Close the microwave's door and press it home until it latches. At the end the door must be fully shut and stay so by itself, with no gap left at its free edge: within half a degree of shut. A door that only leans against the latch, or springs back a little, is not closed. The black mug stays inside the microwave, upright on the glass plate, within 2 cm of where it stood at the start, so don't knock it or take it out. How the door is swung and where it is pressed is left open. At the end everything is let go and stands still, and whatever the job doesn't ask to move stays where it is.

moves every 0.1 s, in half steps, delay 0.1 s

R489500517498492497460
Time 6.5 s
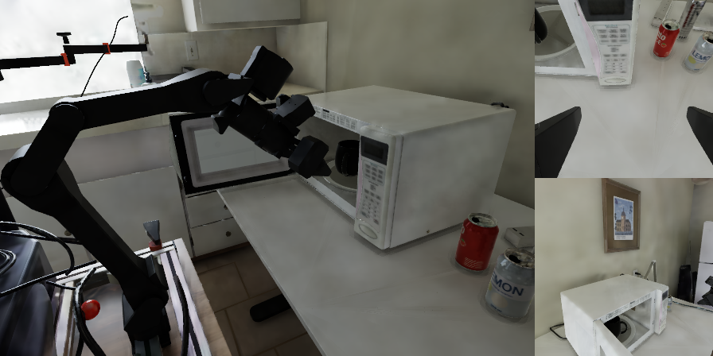C525 R520557388568566531542499409087

R479498533494482494460
R459496561489468488460
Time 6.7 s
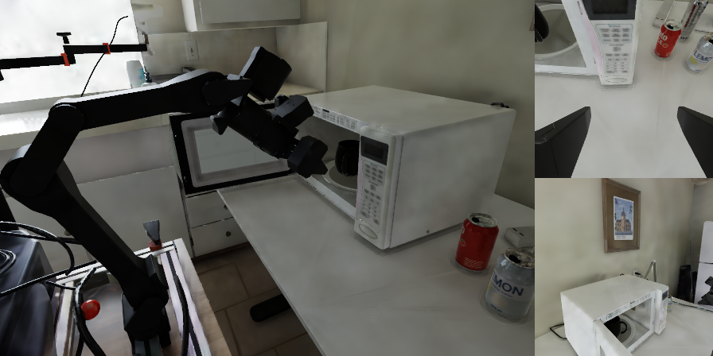C525 R519557389568566532545498411060

R447494576486460483460
R431496594483450478473
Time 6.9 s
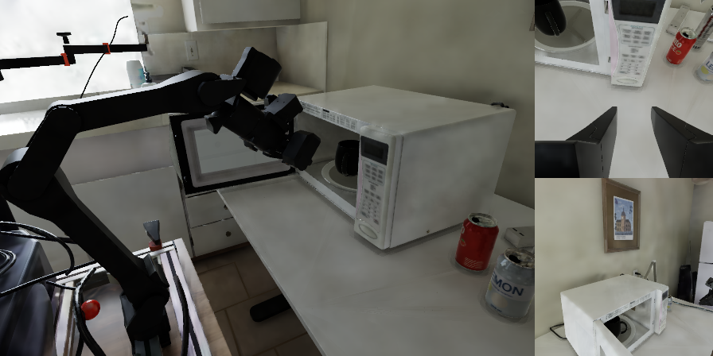C525 R515557396566565538555492417021

R423494604482444476486
R416494609482440473500
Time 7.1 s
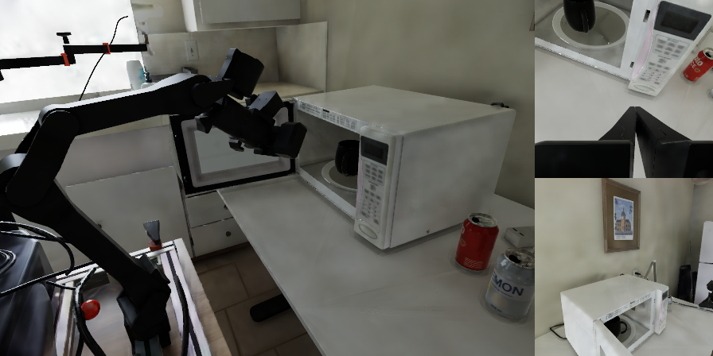C525 R507557406564562546568482429000

R414494605483442471500
R411494605485442467500
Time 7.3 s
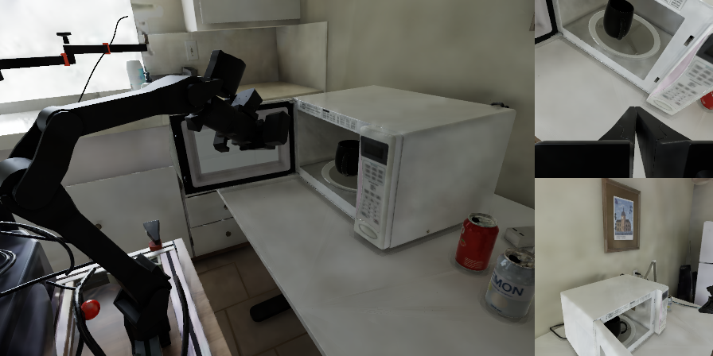C525 R499556417558559555580472447000

R409496602487444466500
R410494599488448465500
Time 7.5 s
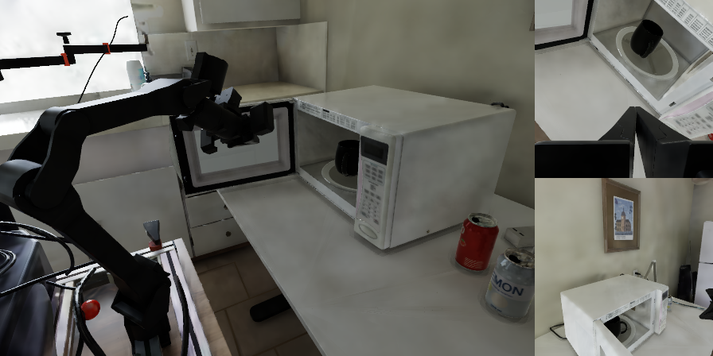C525 R489555427553556564585460465000

R406494597488450465500
R402492594490450463500
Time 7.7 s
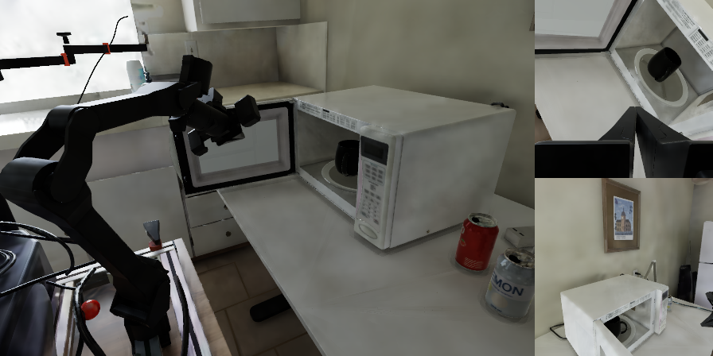C525 R480555437547552571584448483000

R401494593492452462500
R397494590495454460500
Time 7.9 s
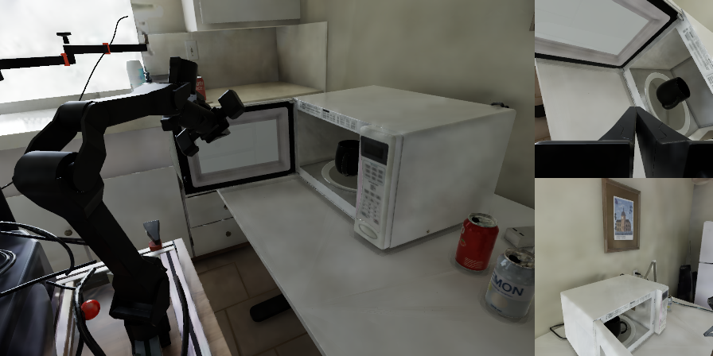C525 R470555447540550577578438500000

R395494587497456459500
R391492582498460458500
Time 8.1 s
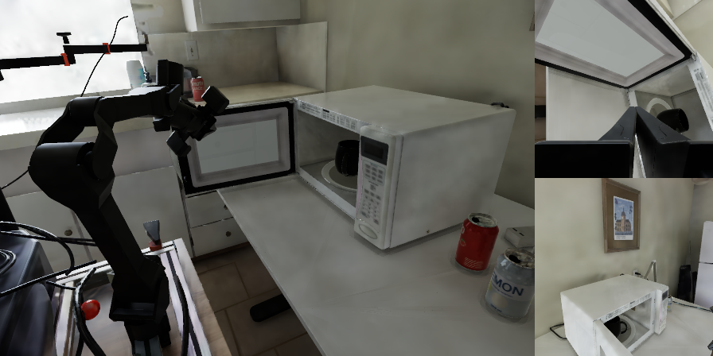C525 R459554456533546582568428513000

R390492580498462458500
R387492575500464457500
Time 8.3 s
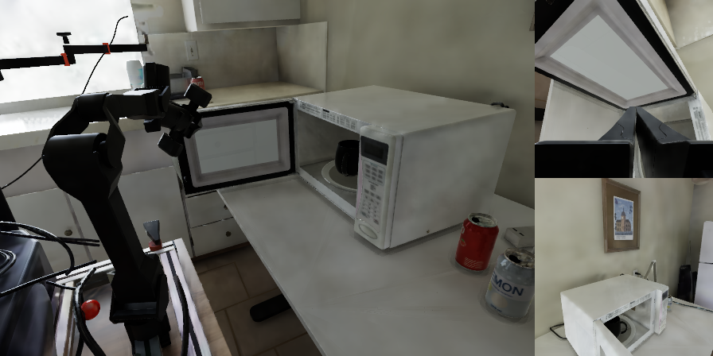C525 R448554464528542587554419522000

R387492573502466456500
R395492563504470459500
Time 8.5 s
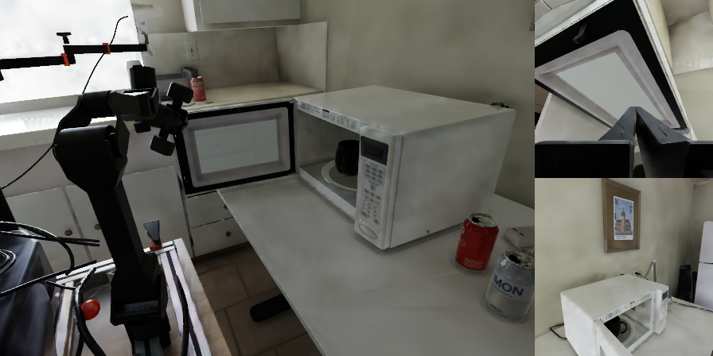C525 R437554472522538590538412528000

R402492555503474462500
R420494542503480469500
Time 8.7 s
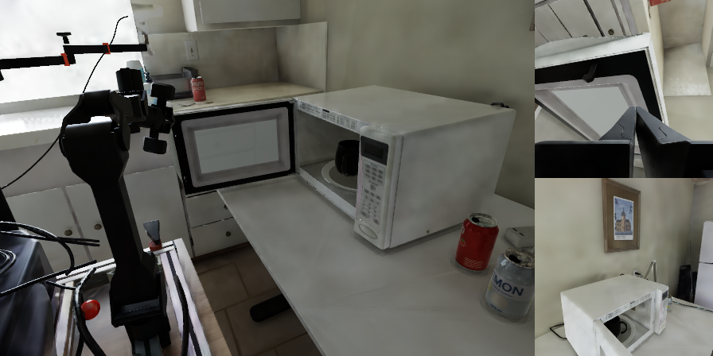C525 R426553478517534592521407531000

R431496534502484474500
R454498521502490484500
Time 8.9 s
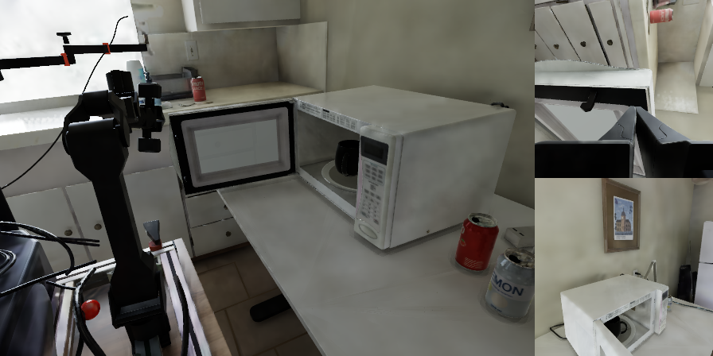C525 R418553482514532594509405531000

R469496516502494489500
R488496508501498494500
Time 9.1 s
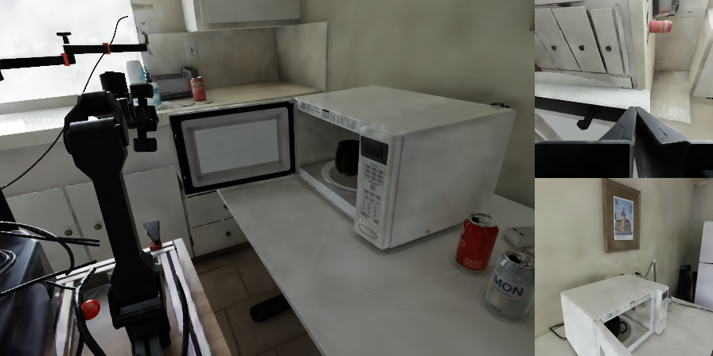C525 R414553484513531594503405530000

R497498502
hold
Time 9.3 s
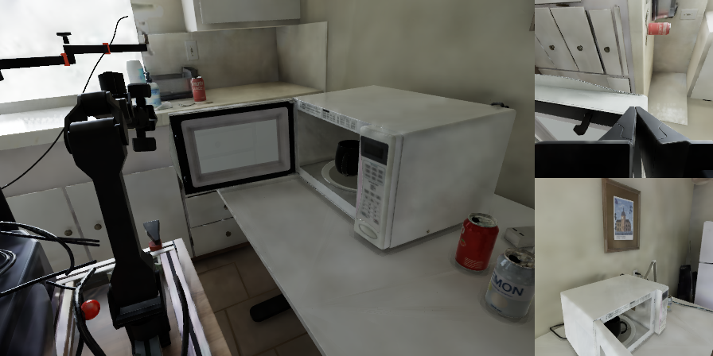C525 R413552485513530595502405530000

hold
hold
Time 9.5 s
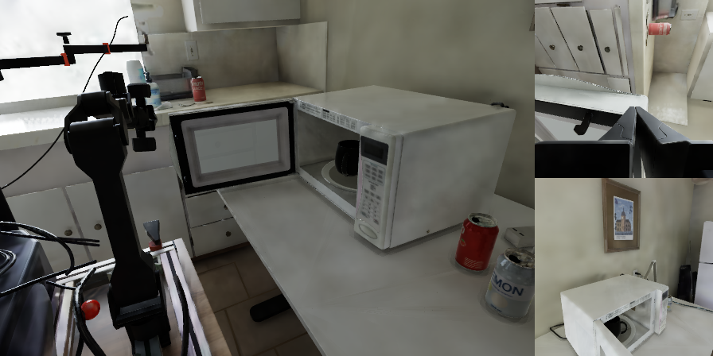C525 R413553484513530594501405530000

hold
R501508519
R499518542
R496522570500504500500
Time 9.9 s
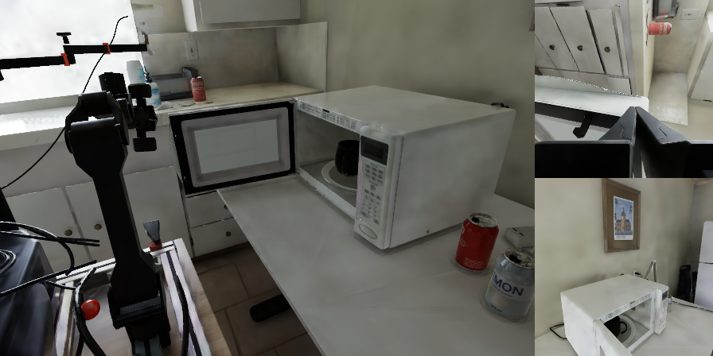C525 R413554487513530594502405530000

R492520585
R496516587500504500500
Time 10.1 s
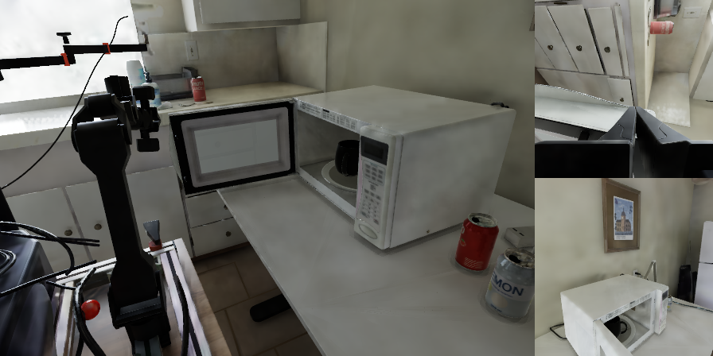C525 R412556494514530594502405530000

R499514585500504500500
R504510567
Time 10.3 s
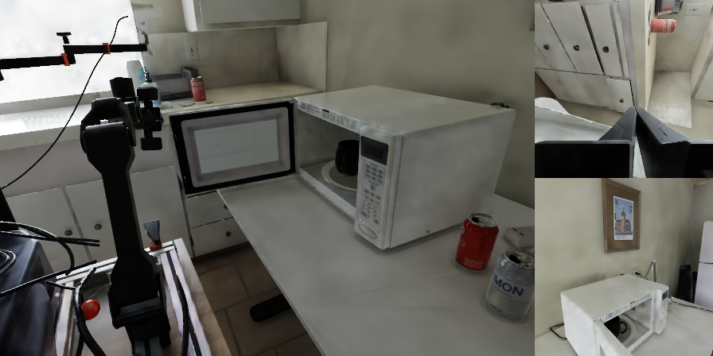C525 R412558503516530594502405530000

R506510552500504500500
R513506530
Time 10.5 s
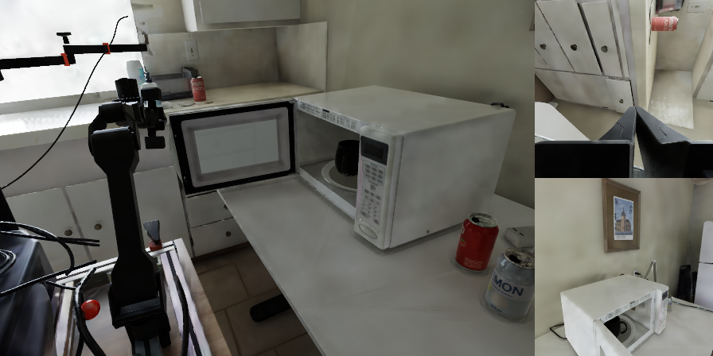C525 R412559509517530594503405530000

R513502516
R513500491497502499500
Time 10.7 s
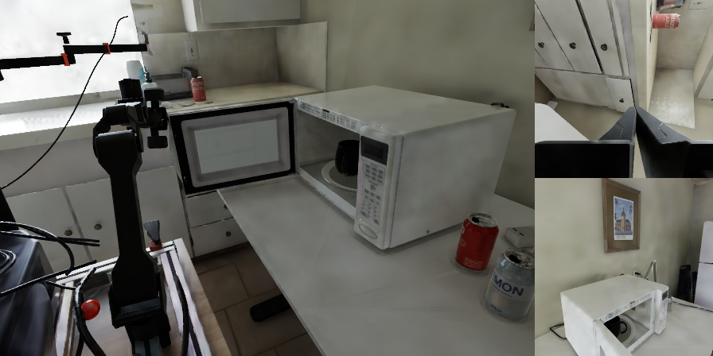C525 R413560512518530594503405530000

R513500477
R512506461494502502500
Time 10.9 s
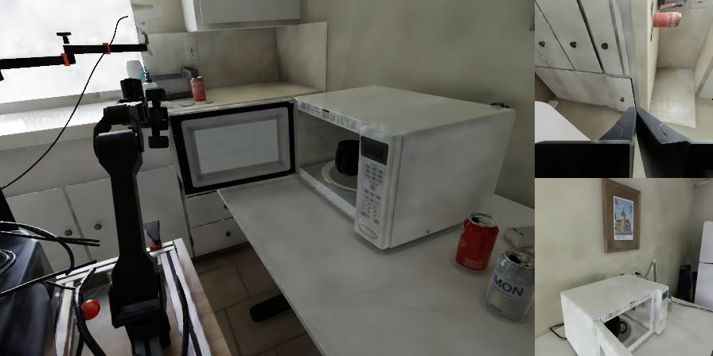C525 R414560511518531593503405531000

R515502454492502503500
R519502439492502503500
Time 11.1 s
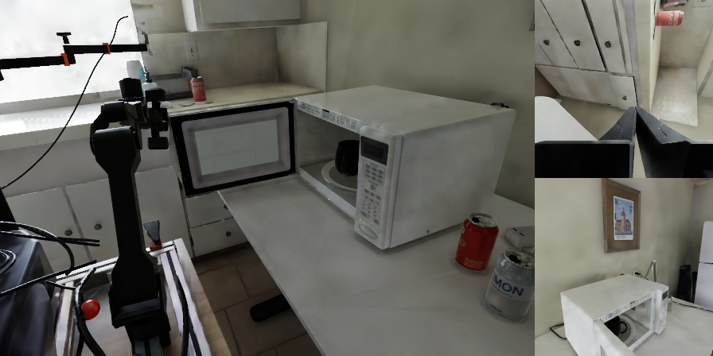C525 R415560507518533592504406533000

R525504426493502500500
R534504410496504501500
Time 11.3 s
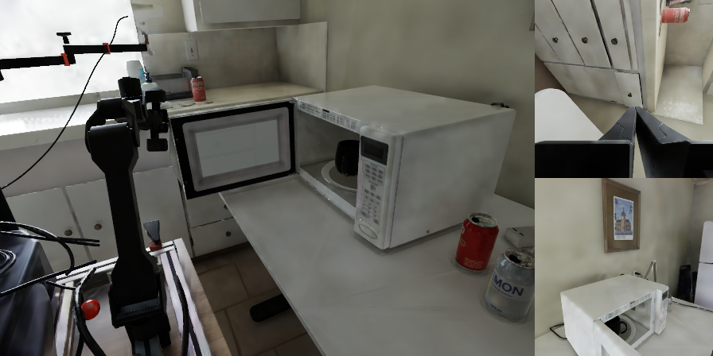C525 R417561500519536591505407536000

R545506402
R559502393498506501500
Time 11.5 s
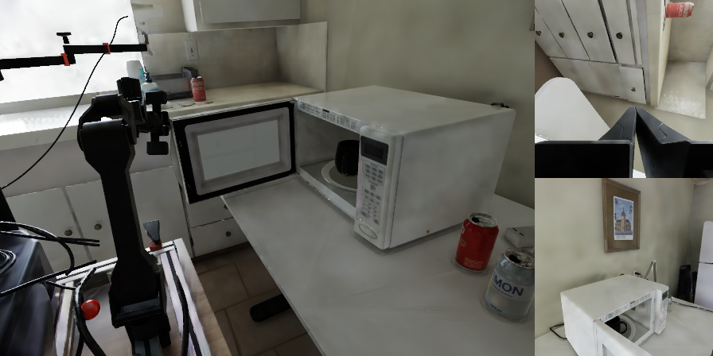C525 R421561491520538590505407537000

R567504388500506500500
R578504390500510500500
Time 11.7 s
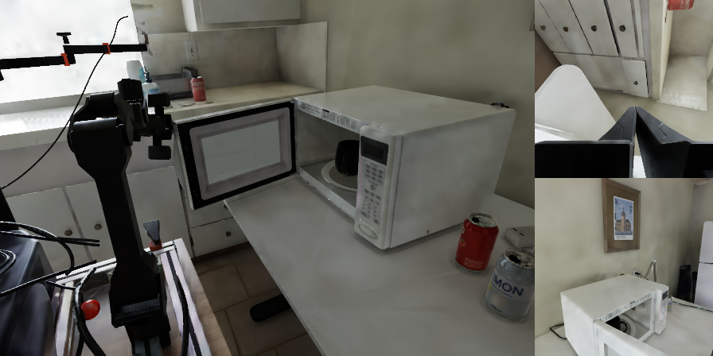C525 R427561480521538590506407537000

R586502395500512500500
R593502402500514500500
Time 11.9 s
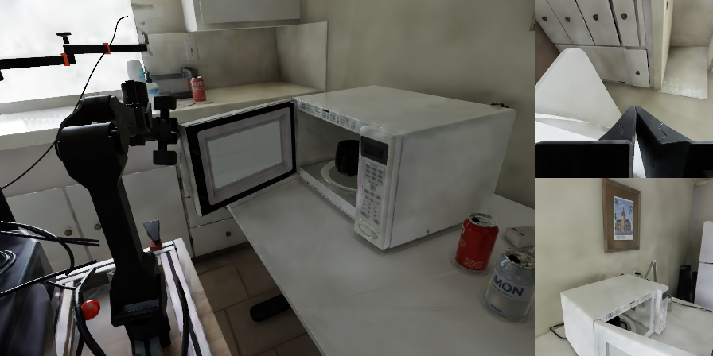C525 R436561469525538589508407537000

R601502406500518500500
R606500415500522500500
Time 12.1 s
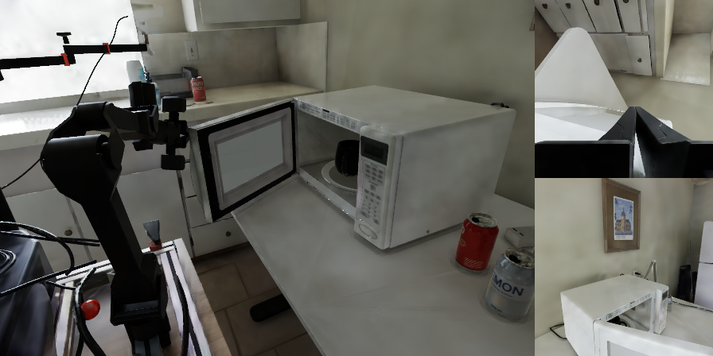C525 R445561459530538588510407536000

R611502421500524500500
R615502428500526500500
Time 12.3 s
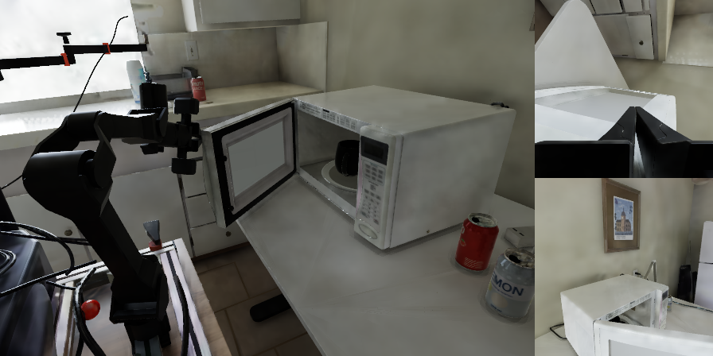C525 R457560451537538585514407535000

R618502436500530500500
R623500442500532500500
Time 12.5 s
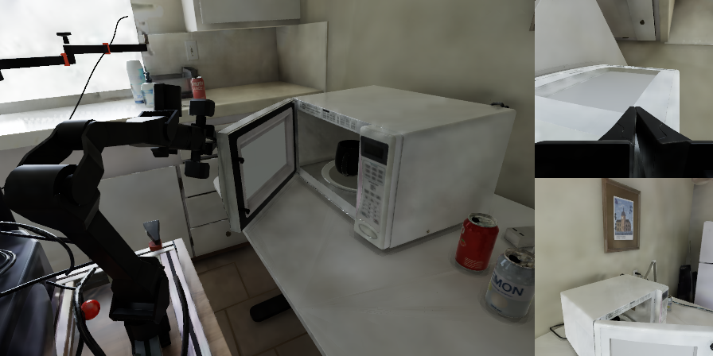C525 R469561444545538581517407534000

R625500446500532500500
R629500455500530500500
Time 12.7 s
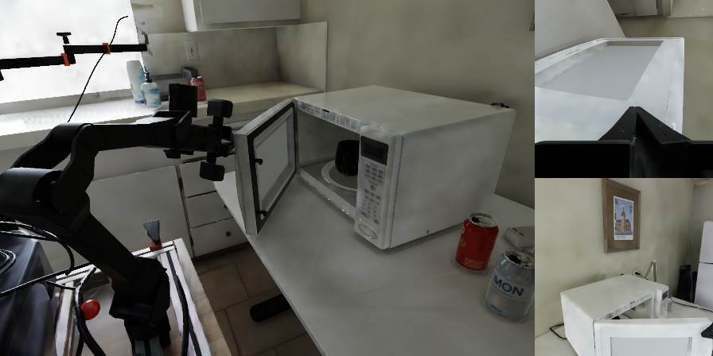C525 R481561438554538575521407531000

R630498464500528500500
R634496473499528498500
